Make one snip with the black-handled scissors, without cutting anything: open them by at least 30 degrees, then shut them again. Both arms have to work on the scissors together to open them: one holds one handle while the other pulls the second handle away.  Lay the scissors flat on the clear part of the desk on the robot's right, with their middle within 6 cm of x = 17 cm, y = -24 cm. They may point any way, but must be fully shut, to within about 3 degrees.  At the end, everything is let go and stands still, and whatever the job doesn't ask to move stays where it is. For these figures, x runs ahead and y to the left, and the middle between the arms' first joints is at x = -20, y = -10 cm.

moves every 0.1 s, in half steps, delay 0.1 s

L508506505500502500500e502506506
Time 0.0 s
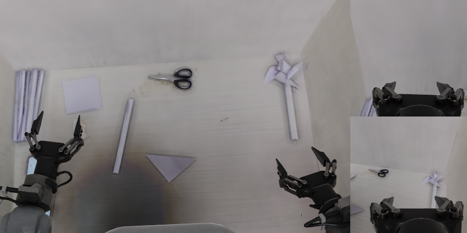C576 R565780303469561573594505535090e587712157 L427781329513525596599499487089e411758169

L531522516498512502500e504520524
L566544535494522504500e509538549
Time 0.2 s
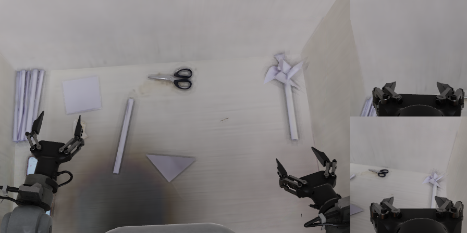C576 R565780303469561573594505535090e587712157 L430783330516525595599500483089e412760172

L595564549490532505500e513554575
L622576556488540505500e515562599
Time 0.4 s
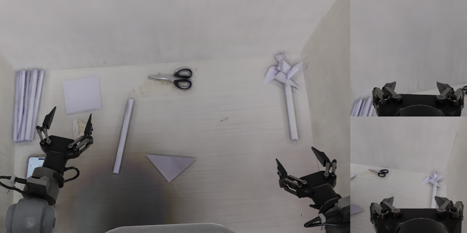C576 R565780303469561573594505535090e587712157 L440789335526530592596502472089e413765179

L636584559483546507500e518562617
L646586558481552511500e519558636
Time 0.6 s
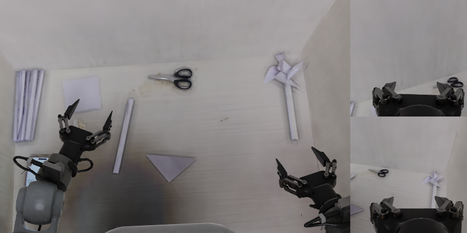C576 R565780303469561573594505535090e587712157 L454798340540536584590502456089e415771190

L645578554479552513500e518548648
L635572545477550516500e518534654
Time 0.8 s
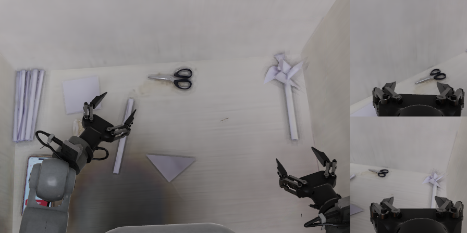C576 R565780303469561573594505535090e587712157 L469807345553544572580502439089e417776204

L618560538477548518500e518520654
L594546532477544520500e516506645
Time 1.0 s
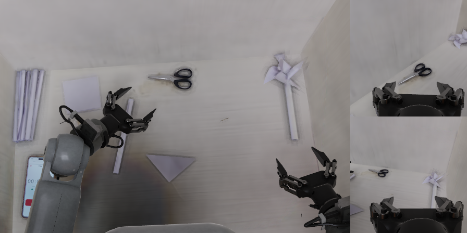C576 R565780303469561573594505535090e587712157 L482813349562554557567502426089e418778219

L568534527479536521500e515494631
L547522523483528519500e513488607
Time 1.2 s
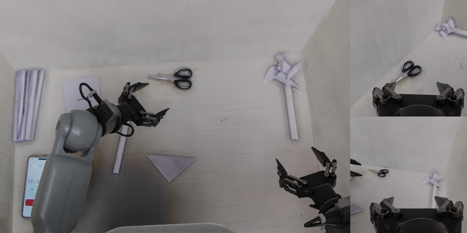C576 R565780303469561573594505535090e587712157 L489817351564563544556500417089e420778232

L529516516487520515500e509486579
L515506511491510509500e505490548
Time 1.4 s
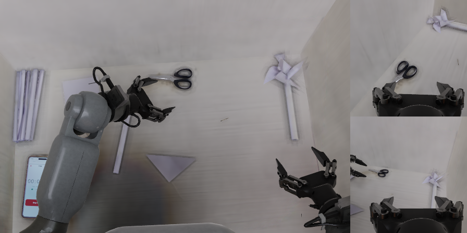C576 R565780303469561573594505535090e587712157 L492819353564568536550499413089e421777241

L508502505496504504500e503496518
hold
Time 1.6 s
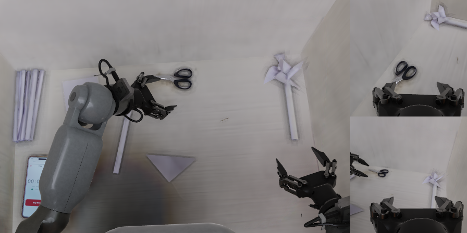C576 R565780303469561573594505535090e587712157 L493819353563570534549498413089e421776244

hold
hold
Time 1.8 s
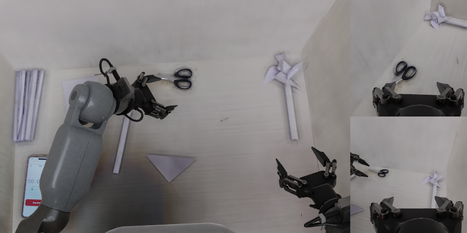C576 R565780303469561573594505535090e587712157 L493819353563570533549498413089e421776244

hold
L508504503500500500460
L514508507500500500460
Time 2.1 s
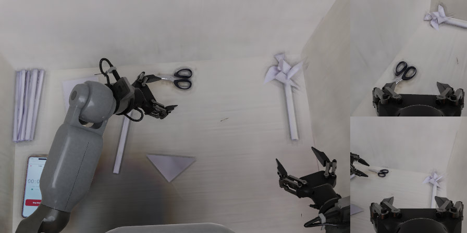C576 R565780303469561573594505535090e587712157 L493819353563570533549498413079e422776245

L521514511500500502460
L527520516500500502460
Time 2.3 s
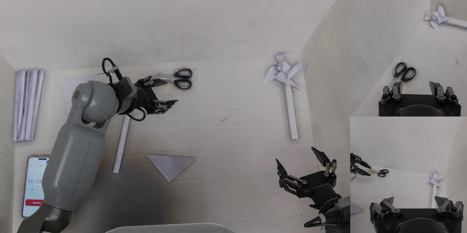C576 R565780303469561573594505535090e587712157 L495821355562571534549498413048e423776246

L531522516500500502472
L527526516498500502485e506492526
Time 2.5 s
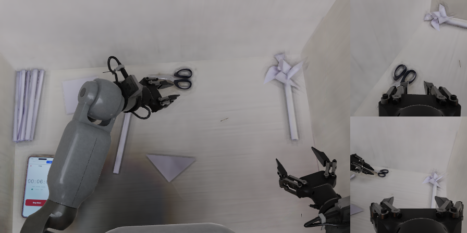C576 R565780303469561573594505535090e587712157 L499823356562571533549499413023e425776248

L527526516e502490530
L521530515498500504500
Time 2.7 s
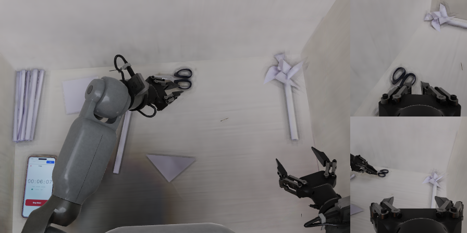C576 R565780303469561573594505535090e587712157 L502825358562571533549498413021e426775250

L521530511
L523526512500500504500
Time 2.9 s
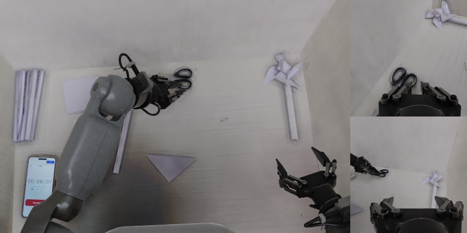C576 R565780303469561573594505535090e587712157 L504828359562572533548498413021e428775252

L513524509
L514518507e493492520
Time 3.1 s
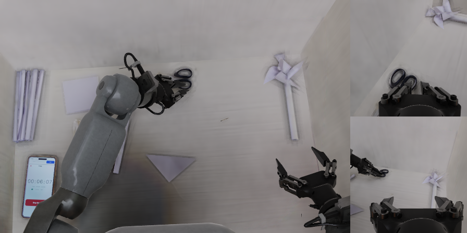C576 R565780303469561573594505535090e587712157 L506830360561573533548499413021e429774254

L506512506e483492519
L498510504
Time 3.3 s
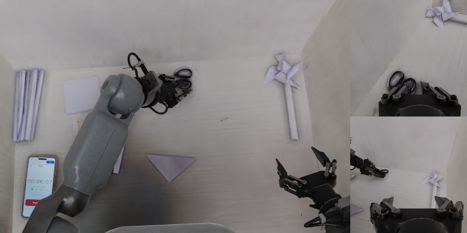C576 R565780303469561573594505535090e587712157 L507831361561572533548499413021e428773255

L496506502498500502479
L498504500498500500479
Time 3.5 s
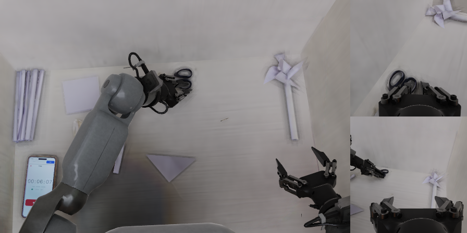C576 R565780303469561573594505535090e587712157 L507832361560573532548499413011e428773256

L500500500500500500488
L498502500500500500494
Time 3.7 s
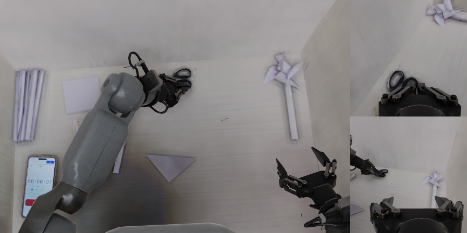C576 R565780303469561573594505535090e587712157 L507832361560573532548498412006e428773256

L498500500500500500494
L498500500500500500494
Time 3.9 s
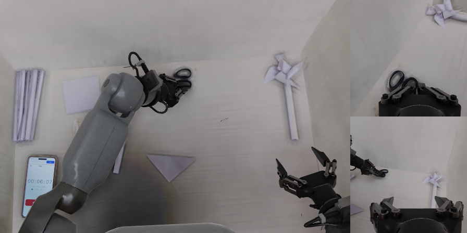C576 R565780303469561573594505535090e587712157 L507832361560573532548498412006e428773256

L498488500
L500476500
L507460490500504500494
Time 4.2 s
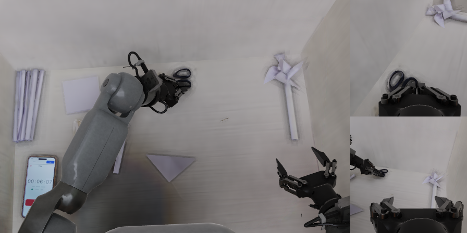C576 R565780303469561573594505535090e587712157 L507830361560573532548498413006e427773256

L511452483500508500494e469492512
L507466490502506500494e473492510
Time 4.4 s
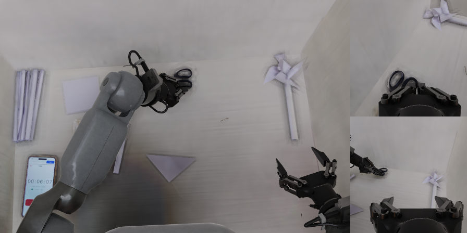C576 R565780303469561573594505535090e587712157 L508826358562573529546497411006e425772257

L500486502
hold
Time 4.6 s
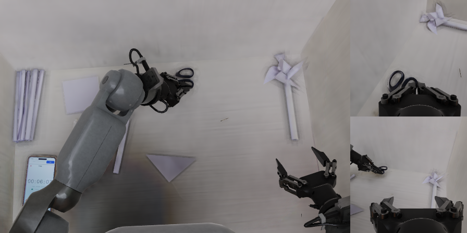C576 R565780303469561573594505535090e587712157 L508824358562573530545498411006e423772258

hold
hold
R494512502498498500460 L509498483500504500494
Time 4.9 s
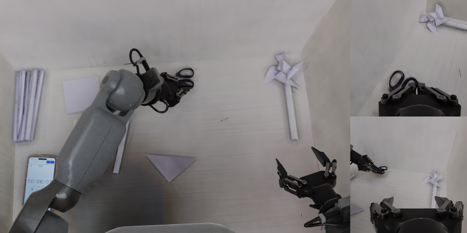C576 R565780303469561573594505535090e587712157 L508824358562573530545498411006e423772257

R488522505496498498460 L521498463500506500494
R479536509494496498460 L532500442500510500494
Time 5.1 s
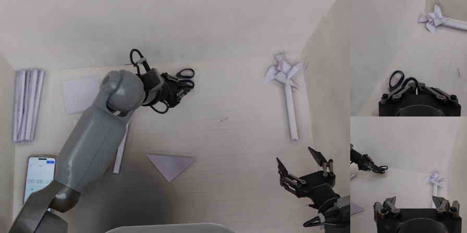C576 R565782304470563572593505535061e589713158 L510824356562573529544498410006e423772256

R471542510494494498460 L537500432500512500494
R473544510494494498471 L537500434500512500494
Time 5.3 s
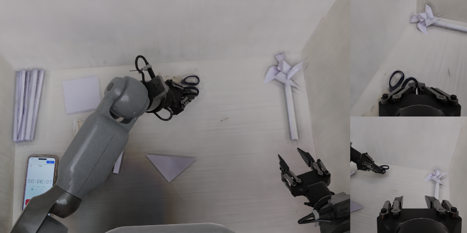C576 R562786305469565570593505537038e591715161 L513824349563573526540499408006e423773254

R471544510494494498483e539512539 L537500434500512500494
R471548510494494498495e543512543 L537500432500512500494
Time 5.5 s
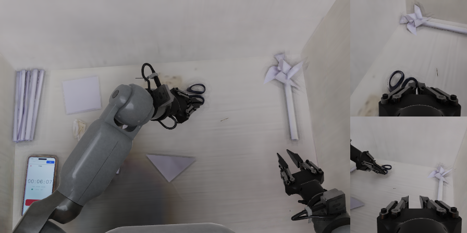C576 R560790306469566568593505538022e595717165 L517824343564573524536499407006e423774251

R469546508494492498500 L537498434498512498494
R471546510494494498500 L541496435498512498494
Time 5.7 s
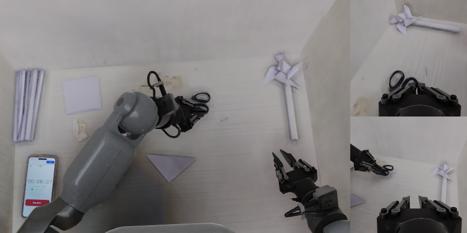C576 R557795306468568566592505540021e598719169 L520824336565573521532498405006e423775248

R471546510494494498500 L539498434500510500494
R471544510494494498500e537518551 L543498433500510498494
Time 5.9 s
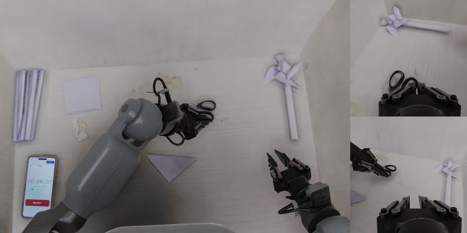C576 R554800307467570564591505541021e601721173 L524824330565574519529499404006e425777245

R473546512494494498500e538514557 L543500433498512498494
R469546510494492498500 L536502436500512500494
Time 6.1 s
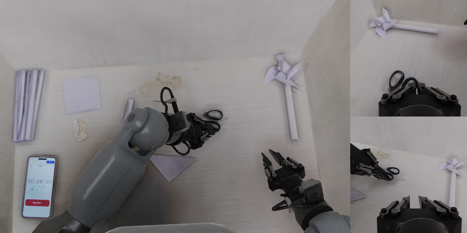C576 R552804308467571562590505542021e604723177 L527824324566573516525499403006e426777242

R473540510494494498500 L536502440500510500494
R483526507 L525500460498506498494
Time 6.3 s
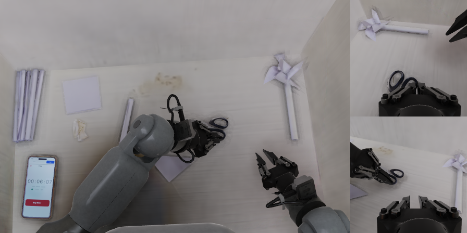C576 R549809309466573560590505544021e606725181 L531824318566574514521499402006e427778240

R487520507498496498500e522502538 L520504469498506498494e498502494
R488524505e527498542 L516510473500506500494
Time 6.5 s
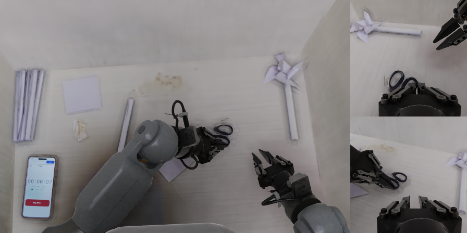C576 R548810310466573559589505544021e608726185 L533824315567573512520498402006e427778239

R486522505496496498500 L516514473500506500494
R488518503 L511512479
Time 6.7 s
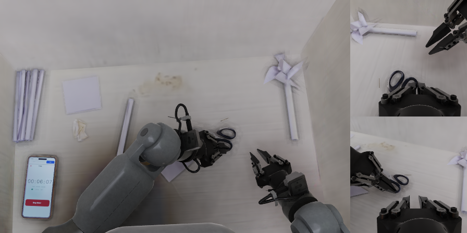C576 R547813310466574558589505546021e609726188 L534826313567573511517499402006e427778238

R491512507 L509512481500504500494
R496512504498498500500e516494527 L511508483
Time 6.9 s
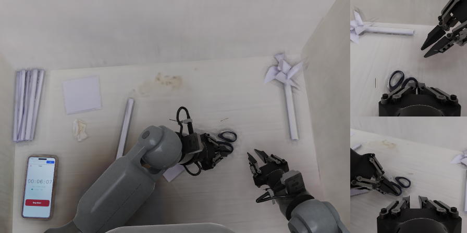C576 R545814311466575557589505546021e610727190 L535827311567573510516499401006e427778237

R498508502e520486527 L507504490
R498506502 L505506492
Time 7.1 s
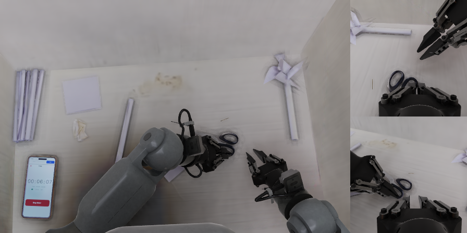C576 R545815311466575557588506546021e611726192 L535827310567573510516499401006e427778237

R496508502 L502510496498502500494
R496508502 L502514496
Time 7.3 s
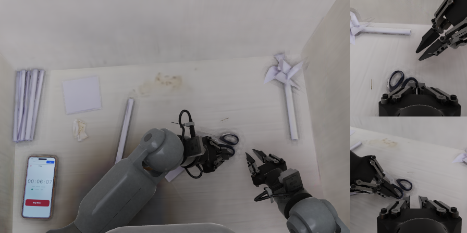C576 R545815311465575556588506547021e612726193 L535828310567573509515499401006e427778237

R498508504500498498500e511496521 L504512498500502500494
R498506502e512492523 L504506498
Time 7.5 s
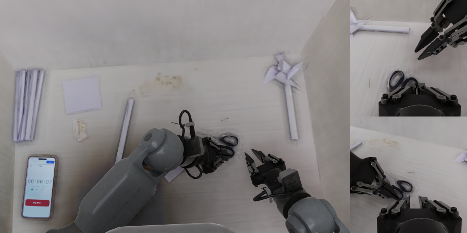C576 R544816311466575556588506547021e613726194 L535830310567573509515499401006e427778237

R500504502 L504502498e493498508
Le493498508
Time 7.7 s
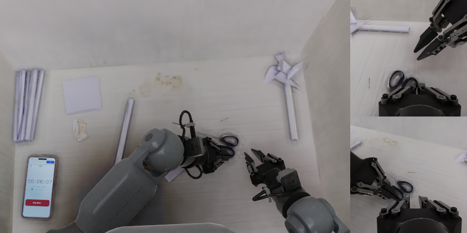C576 R544817311466575556588505547021e614726195 L536830309568573509515498401006e427778238

hold
hold
